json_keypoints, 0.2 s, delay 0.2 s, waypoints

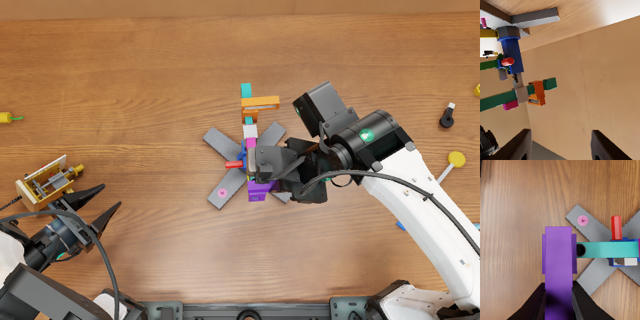R 222 -33 223, -4 50 -87, 100 4 -2, 17. L 217 278 168, 70 -66 -27, 71 69 17, 43. Camera 21 36 913, 34 -1 -94, -2 -100 0
{"right": {"points": [226.0, -92.5, 327.1, 203.3, -33.4, 223.5, 240.0, -31.8, 222.9]}, "left": {"points": [132.7, 357.1, 200.3, 239.3, 299.7, 173.7, 195.1, 256.6, 163.1]}}

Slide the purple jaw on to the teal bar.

{"right": {"points": [238.4, -91.6, 327.8, 223.7, -33.4, 223.4, 243.7, -32.4, 223.0]}, "left": {"points": [133.2, 356.5, 199.2, 239.9, 298.8, 173.1, 195.7, 255.8, 162.6]}}
